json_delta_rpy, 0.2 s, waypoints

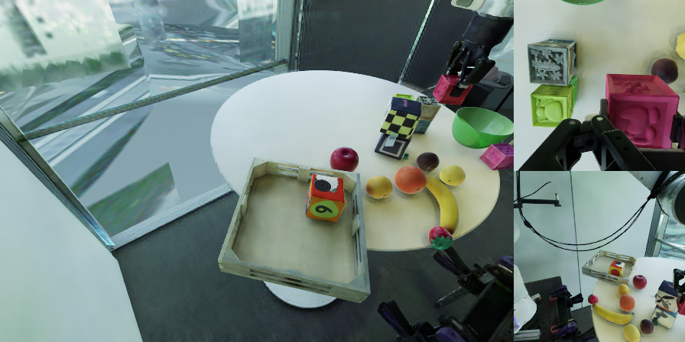R 542 -308 206, -1 1 -100, -75 66 1, 50. Camera 315 448 518, 58 -38 -72, -55 -84 0

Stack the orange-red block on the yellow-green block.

{"arm": {"position": {"x": 47.3, "y": -19.0, "z": 10.0}, "rotation": {"roll": -0.3, "pitch": -0.6, "yaw": 0.4}, "grip": 0.11}}
